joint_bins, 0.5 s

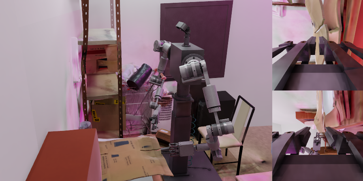R joints 103 -87 -145 -58 6 -32 103, 194 68 121, 33 94 -4, -5 -2 -100, 40. L joints 105 71 2 -60 88 103 -58, 182 405 110, 98 -16 -14, -14 3 -99, 8. Camera 514 1774 1060, -10 -93 -34, -99 11 0

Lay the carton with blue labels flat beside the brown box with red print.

126 127 133 127 120 128 133 143 129 126 128 122 129 128 131 9
